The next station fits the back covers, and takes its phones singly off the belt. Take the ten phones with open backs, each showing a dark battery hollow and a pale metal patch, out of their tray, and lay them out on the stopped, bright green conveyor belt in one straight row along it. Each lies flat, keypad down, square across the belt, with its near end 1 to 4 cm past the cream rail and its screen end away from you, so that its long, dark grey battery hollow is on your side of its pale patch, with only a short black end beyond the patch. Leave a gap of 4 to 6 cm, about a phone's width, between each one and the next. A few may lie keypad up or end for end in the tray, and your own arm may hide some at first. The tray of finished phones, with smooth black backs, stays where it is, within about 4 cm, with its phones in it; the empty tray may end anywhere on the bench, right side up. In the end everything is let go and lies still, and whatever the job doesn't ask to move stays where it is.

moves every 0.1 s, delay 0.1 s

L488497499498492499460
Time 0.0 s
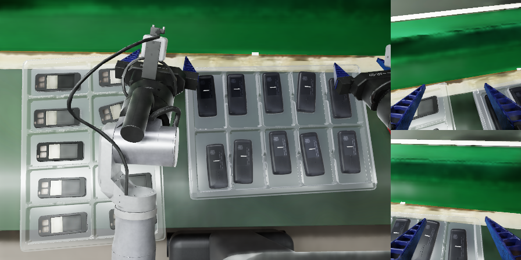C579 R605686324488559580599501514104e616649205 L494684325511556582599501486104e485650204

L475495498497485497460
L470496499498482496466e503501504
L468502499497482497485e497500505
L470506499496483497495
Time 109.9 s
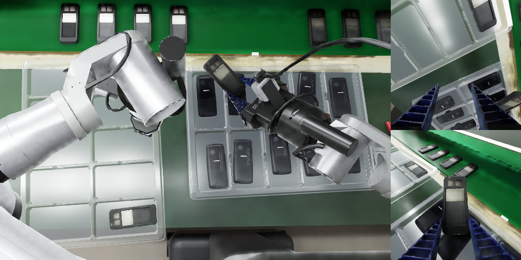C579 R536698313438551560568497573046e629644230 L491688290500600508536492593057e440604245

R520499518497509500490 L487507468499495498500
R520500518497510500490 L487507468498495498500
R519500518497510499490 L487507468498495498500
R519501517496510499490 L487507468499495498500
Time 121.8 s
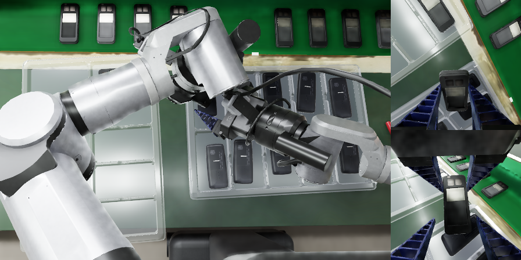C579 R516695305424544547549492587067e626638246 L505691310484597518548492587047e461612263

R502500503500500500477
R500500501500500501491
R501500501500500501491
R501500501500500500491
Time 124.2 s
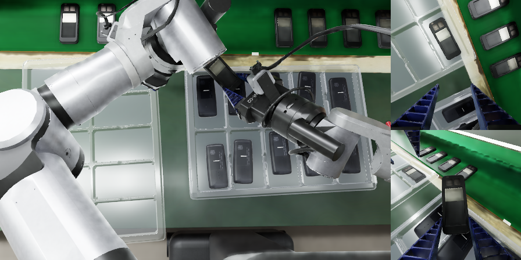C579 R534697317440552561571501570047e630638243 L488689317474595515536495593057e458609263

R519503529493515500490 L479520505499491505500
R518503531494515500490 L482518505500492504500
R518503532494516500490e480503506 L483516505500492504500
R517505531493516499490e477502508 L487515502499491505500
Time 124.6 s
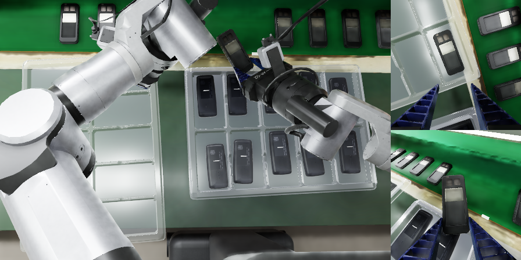C579 R541699329455558567585507552047e625639246 L480696320467594511524497597057e462611264

R516506532493516499490 L490513502499491505500
R514508531494516500490 L492510502499492504500
R513511530494515500490 L492508501500492504500
R509508517496509499490 L496504500500495503500
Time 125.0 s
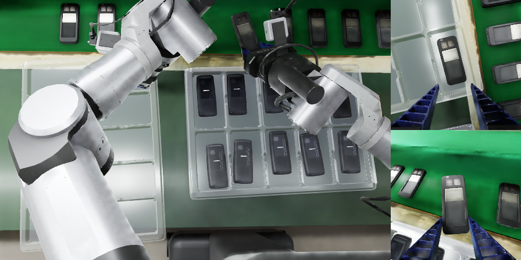C579 R547702341471565570595510530047e615639250 L476701321460592506512499599057e468614266

R506507514496509499490 L497504500499495503500
R505511514494513500490e477489517 L496505501500493504500
R503506511496509500490e485488516 L497504500500495503500
R502508507496508498490 L497504499499495503500
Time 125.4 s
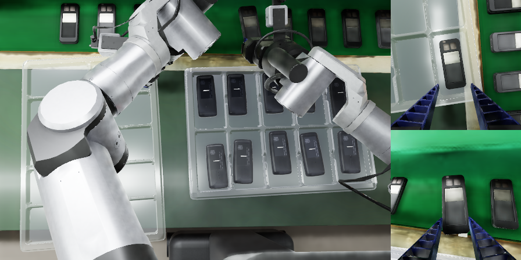C579 R550705348483570569598511513047e605635256 L475703321456590502504499600057e473615268

R501512506494512499490 L496505500499493504500
R499506505496509500490 L498504500500496503500
R502506504499503499490 L497502500500497502500
R501509503e496492508 L498502499500497502500
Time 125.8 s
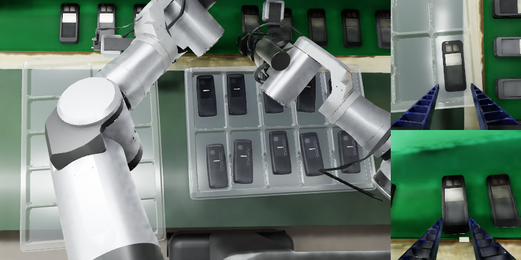C579 R550709350491574567599511502047e598632259 L474704321453588499497500600057e477616269

R498508503e496491509 L499502500
R500505504 L500502500500498501500
R500506503 L499502500500498501500
R498507502 L500502500500498502500
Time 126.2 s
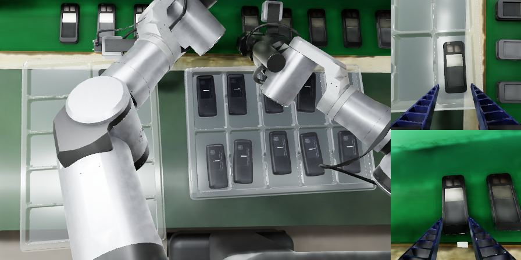C579 R550712351491574567599510502047e596629261 L474705321452587497494500600057e480616269

R498506502 L499502500
R499504501
hold
hold
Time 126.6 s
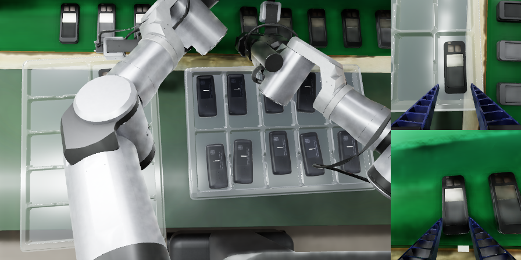C579 R550714352491574567599510502047e593629261 L474706321450587496492500600057e482616270

hold
hold
R499500499500500501514 L500505500500499500500
R499500499500500501510 L500509500
R500491500500500500506 L499510500
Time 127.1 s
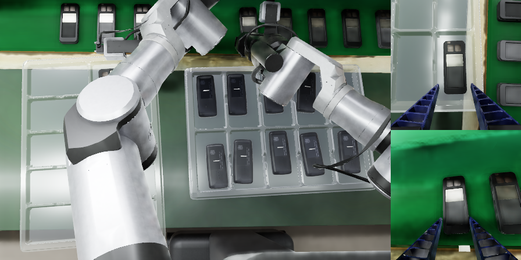C579 R550713352491574567599511502053e594629261 L474707321450587496492500600057e483617270

R501481500 L499509500
R500478497 L499507500
R500483493e520497505 L500506500
R500487492e518496505 L499505500
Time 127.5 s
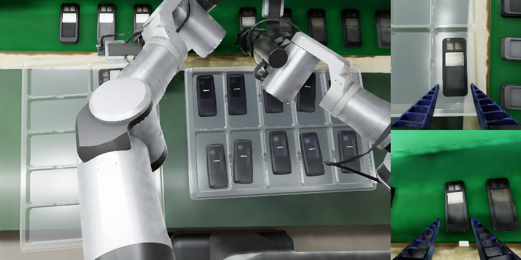C579 R550707351491574566599511501056e599629262 L474710321450587496491500600057e486618270

R500488495 L500504499
R498490495 L499503499
R501494495 L500504499
R501495495 L500503499
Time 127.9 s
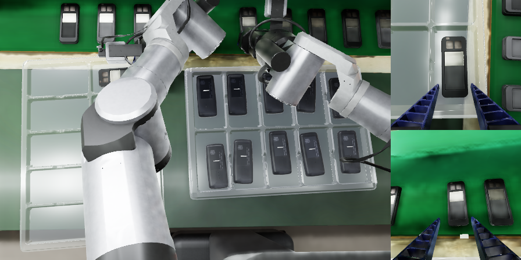C579 R550703349491574567599511502056e604628263 L474712321450587496491500600057e488618270

R501494495 L500503499
R501494496e508495505 L500503500
R501495497e507494506 L500502500
R501496499
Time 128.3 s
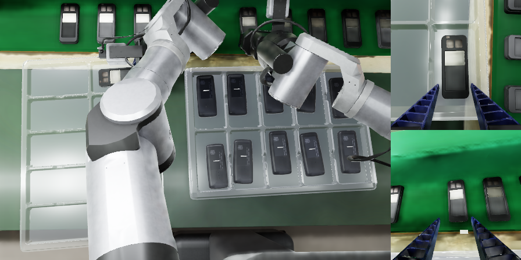C579 R550701347491574566599511501056e606628264 L474713321450587496491500600057e489619270

hold
hold
hold
L500500500500499500481
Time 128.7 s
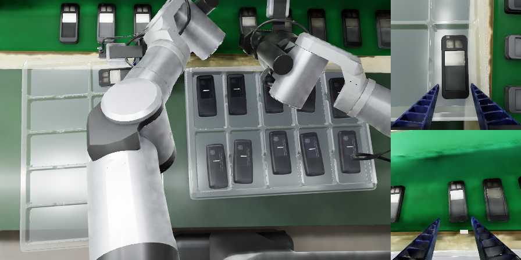C579 R550700347491574567599511502056e607627264 L474713321450587496491500600057e489619270

L500500500500499500481
L500500500500500500489
L500500500500500500491
L499500499500499500492
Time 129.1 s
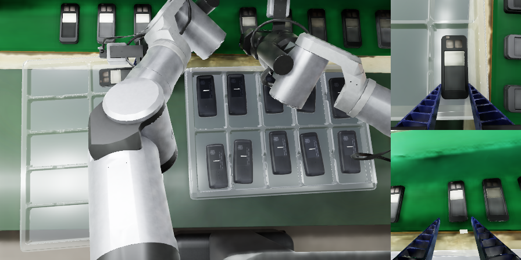C579 R550700347491574567599511502056e607627264 L474713321450587496491500600047e489619270

L498500499500499500492
L499478499
L500456499
L502468503
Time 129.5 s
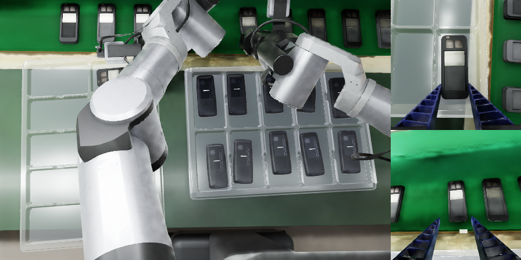C579 R550700347491574567599511502056e607627264 L473707320450586494489500599047e485617270

L505490503
L502500500
hold
hold
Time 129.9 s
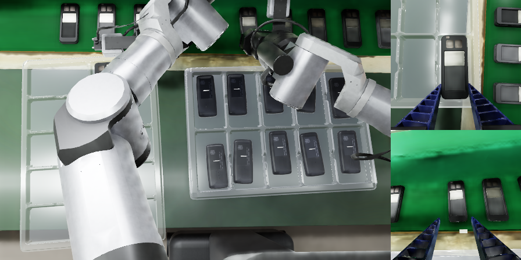C579 R550700347491574567599511502056e608627264 L474702321450587496491500600047e480615270

hold
R510493495 L507495508500508500490
R520487489499500499500 L514490516500516500490
R525488485 L521489518500519500490
R523489484500500499500 L523491516500519500490
R526493483 L526495514501519500490
